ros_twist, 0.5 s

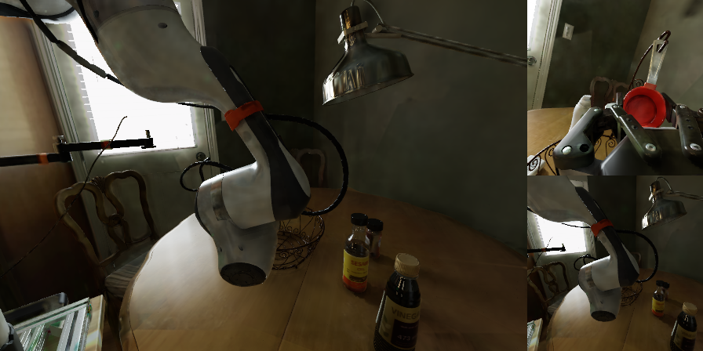R 576 111 281, 67 72 18, 67 -69 28, 53. Camera 240 -380 450, 51 81 -28, 84 -54 -4

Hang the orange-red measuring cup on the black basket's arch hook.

twist: {linear: {x: 0.000, y: 0.000, z: 0.000}, angular: {x: -0.01, y: 0.00, z: 0.00}}
gripper: {position: 0.013}
